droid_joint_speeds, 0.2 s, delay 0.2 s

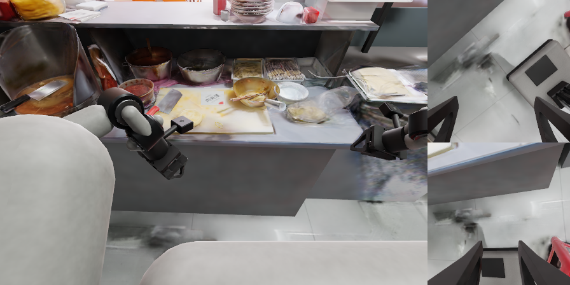R joints 3 35 33 -114 79 90 19, 479 -366 174, 48 24 -84, -11 -94 -33, 35. L joints -20 64 -26 -136 69 77 11, 415 178 177, 21 -19 -96, -67 -74 0, 75. Torso joints 683. Base. Camera 62 61 633, 70 0 -72, 0 -100 0

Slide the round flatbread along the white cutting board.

[0.00, 0.00, 0.00, 0.00, 0.00, 0.00, 0.00, 0.60, 0.00, 0.00, 0.00, 0.00, 0.00, 0.00, 0.00, 0.16, 0.000, 0.050, 0.000, 0.00]
